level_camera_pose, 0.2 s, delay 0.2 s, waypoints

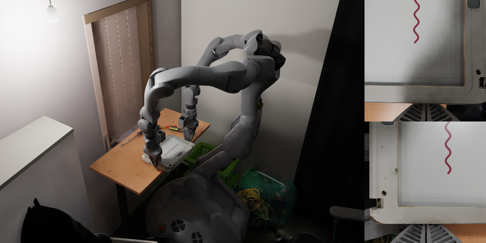R 35 1282 1653, -6 99 -9, -82 1 57, 0. L -142 1278 1427, 8 99 13, 83 1 -56, 0. Camera 1308, 0 56 83, 100 0 0
R509821663494599491418501557000 L464820607508599513583501444000

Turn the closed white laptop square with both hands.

R508820665493599491418500558000 L465820606509599513582500443000
